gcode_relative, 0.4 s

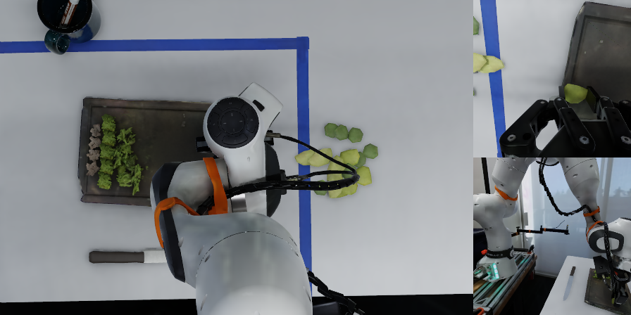R 545 -46 53, 0 0 -100, 6 100 0, 38. Camera 450 -32 1117, 7 -1 -100, -15 -99 0

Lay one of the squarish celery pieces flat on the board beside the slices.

G91 G1 X5.6 Y45.2 Z-2.4 A0.0 B-0.1 C-1.3 S0.0
